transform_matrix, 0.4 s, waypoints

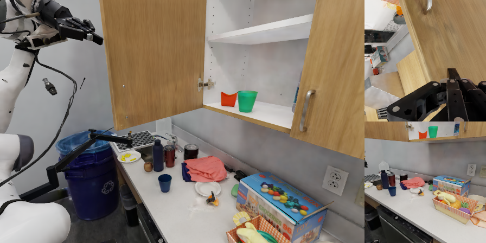R 232 256 776, 79 -39 -48, 57 76 32, 0. Camera 248 -382 700, 36 88 -30, 93 -37 0
matrix: -0.241 0.568 0.787 0.232 0.524 0.759 -0.387 0.256 -0.817 0.319 -0.480 0.776; gripper: 0.000

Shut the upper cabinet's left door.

matrix: -0.235 0.571 0.786 0.255 0.542 0.749 -0.382 0.263 -0.807 0.336 -0.486 0.789
